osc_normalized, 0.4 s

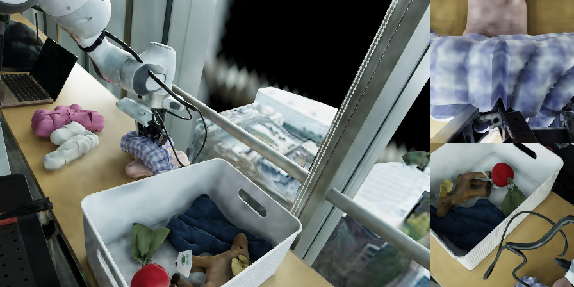R 674 291 44, 0 0 -100, -27 96 0, 41. Camera 293 -411 554, 61 63 -48, 78 -58 22

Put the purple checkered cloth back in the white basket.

[0.000, 0.000, 0.000, 0.000, 0.000, 0.000, 0.98]
